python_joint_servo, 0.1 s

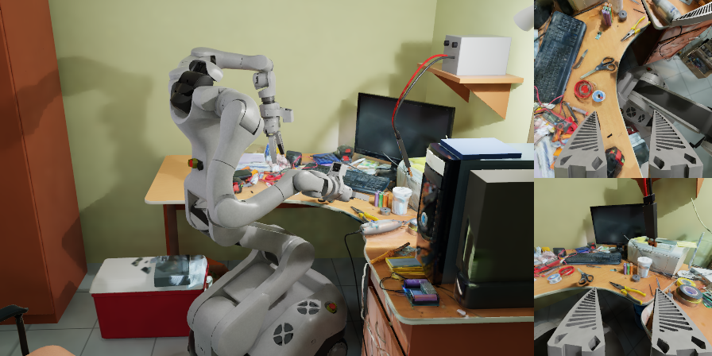R joints -122 -11 20 -144 10 -42 26, 219 -249 148, 87 27 -42, 30 -95 0, 119. L joints -25 56 104 -117 -120 76 20, 176 143 211, 10 -14 -98, -82 -58 0, 119. Base. Camera -1107 -1406 848, 58 74 -34, 79 -62 0
right.servo_j([-2.136, -0.186, 0.348, -2.521, 0.177, -0.727, 0.453])
right.gripper.move(0.119)
left.servo_j([-0.435, 0.977, 1.820, -2.045, -2.093, 1.321, 0.350])
left.gripper.move(0.119)
base.move(0.000, 0.000, 0.000)

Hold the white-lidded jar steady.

base.move(0.010, -0.001, 0.000)
